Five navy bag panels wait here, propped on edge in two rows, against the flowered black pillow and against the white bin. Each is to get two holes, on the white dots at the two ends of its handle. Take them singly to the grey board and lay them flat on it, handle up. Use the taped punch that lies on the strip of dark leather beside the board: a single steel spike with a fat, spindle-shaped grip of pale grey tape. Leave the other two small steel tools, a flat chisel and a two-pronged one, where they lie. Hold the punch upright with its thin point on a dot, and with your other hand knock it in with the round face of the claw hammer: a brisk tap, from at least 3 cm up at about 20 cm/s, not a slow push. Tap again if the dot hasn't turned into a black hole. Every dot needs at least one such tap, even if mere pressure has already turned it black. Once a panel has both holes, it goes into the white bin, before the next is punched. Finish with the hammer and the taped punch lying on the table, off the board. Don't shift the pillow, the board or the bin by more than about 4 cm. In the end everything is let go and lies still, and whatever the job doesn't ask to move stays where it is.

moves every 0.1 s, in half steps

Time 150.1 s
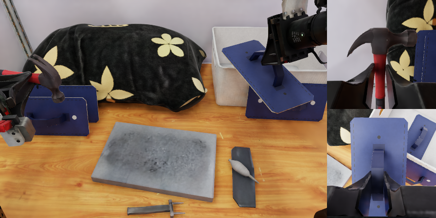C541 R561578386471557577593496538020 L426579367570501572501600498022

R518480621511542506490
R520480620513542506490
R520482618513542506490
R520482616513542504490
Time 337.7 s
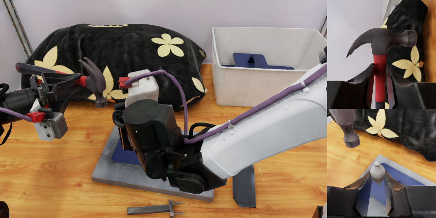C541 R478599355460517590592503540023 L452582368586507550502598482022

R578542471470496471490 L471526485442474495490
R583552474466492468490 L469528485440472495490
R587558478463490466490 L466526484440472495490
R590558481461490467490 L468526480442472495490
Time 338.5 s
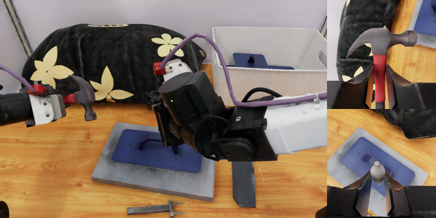C541 R500602352462547580590497544023 L443592364571535562516577439022

R588558467458486469490 L474514468446472494490
R586552468458486471490 L476514468448474493490
R583542466460486473490 L475514466448474493490
R581538465460484473490 L478514468446474492490
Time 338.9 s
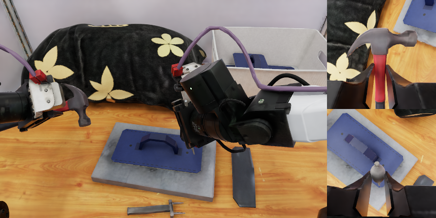C541 R512607351467563570588495547023 L439596361562549562526561425022

R577534465462482472490 L477516466446474492490
R575526468463482474490 L477516466445472490490
R573522468463482476490 L477516464445472490490
R575520468463482476490 L477514462445472490490
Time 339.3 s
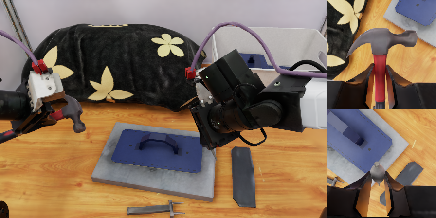C541 R524611349472576558586493550023 L434600358554562556538542417022

R575518466463482476490 L479518463448474491490
R575518464463482476490 L481522463451476491490
R575518464461482479490 L488536468455480490490
R575520464461482479490 L491548471459482489490
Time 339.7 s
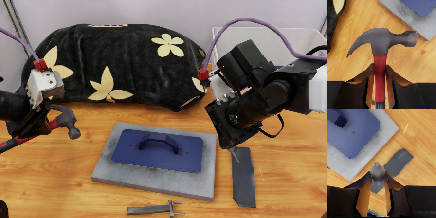C541 R535612348478586547584493554023 L430606355548573549549524416022

R576522461459482477490 L496556476466484490490
R574526460457480477490 L496564476468484490490
R574526458455480478490 L498574476468486490490
R574524460455482478490 L496580478468486490490
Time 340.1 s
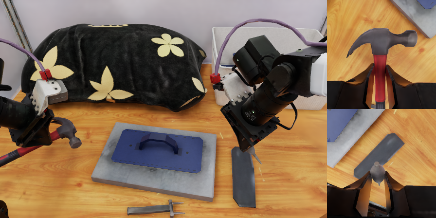C541 R547614347485593533581492558023 L428615355545579542555513418022

R572528458458482479490 L496574480470486491490
R567532457458482481490 L499568482474488491490
R561542454458484483490 L503552483480490492490
R555548455458484483490 L505542483484492491490
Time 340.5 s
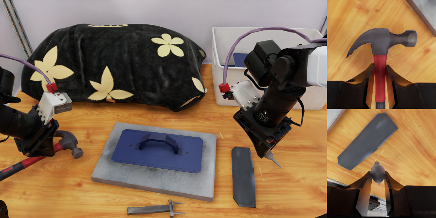C541 R557618345493598519578493562023 L427626355543582538560505420022

R549554456461484485490 L507530480486496490490
R549560456461486485490 L510524480488498490490
R539546456467490488490 L510518478488498490490
R534550455470492489490 L513518473488500490490
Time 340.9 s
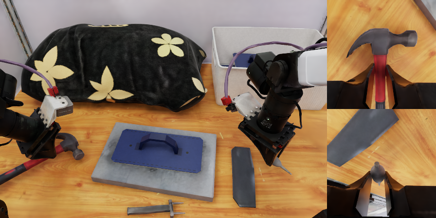C541 R562625344498600508575496566023 L426629356542582539561506421022

R529548458474492491490 L513516471486500490490
R527548460474494491490 L513518469486500490490
R524548463476494492490 L513518469486500490490
R518542466480496493490 L513518469486500490490
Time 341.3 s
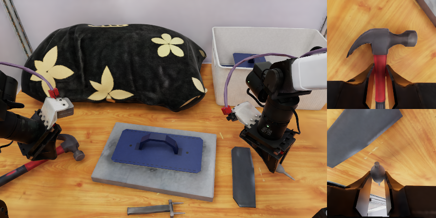C541 R565630342501600503574497568023 L426630356542582539561506421022

R514536467483496495490 L513518469486500490490
R514534467483498497490 L513516471486500490490
R512528467483498497490 L513514469486500490490
R512528465483498497490 L513516469484500491490
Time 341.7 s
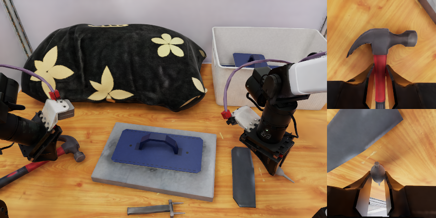C541 R565633343502600503573497568023 L426631356542582539561506421022

R510528464483498497490 L513520469484500489490
R510526464483498497490 L513520469484500489490
R509522462481500497490 L514518467486500488490
R509516462481500497490 L514512467486500490490
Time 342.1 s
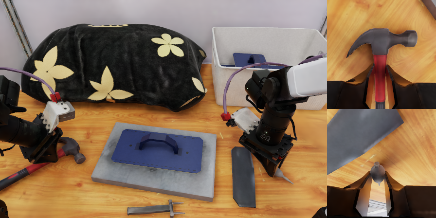C541 R566635343502600503573496568023 L426633356542582539561506421022

R509514462483500497490 L515508469488500490490
R509512462483500497490 L515506471486500490490
R509512462483500497490 L515506471486500490490
R508510464484500499490 L515506469486500490490
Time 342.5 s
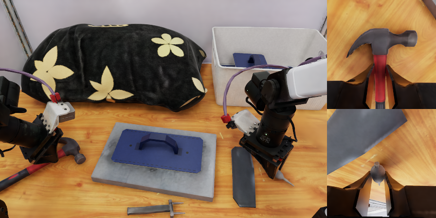C541 R566636342503600501573497568023 L426633356542582539562506422022

R507506470486500499490 L515506469486502490490
R504502479490498500490 L513504471488502490490
R501500486494498499490 L514504475490502492490
R499500492 L511502484493502493490
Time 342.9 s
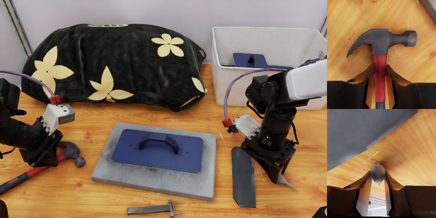C541 R567636339503600497573500568023 L427634353544583535562501422022

L508500490497502494490
L506496497
L504496501
hold
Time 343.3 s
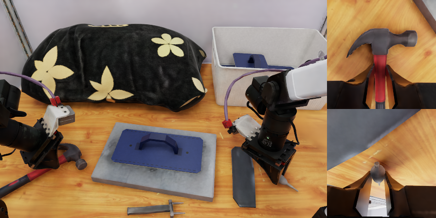C541 R567636338504600496573500568023 L428634352546582533561498421022

L499498504
L499498504
L499498504
R500500502500500502540 L499498504502500502540
R500500502500500502540 L499498504502500502540
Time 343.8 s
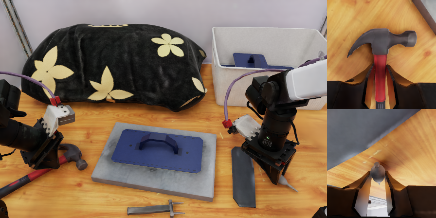C541 R567636338504600496573500568043 L428634352547582534561498421041

R500500502500500500540 L496498503502500502540
R498500502500500500506 L494504499499498504508
L491506496497498505500
L491506496497498505500
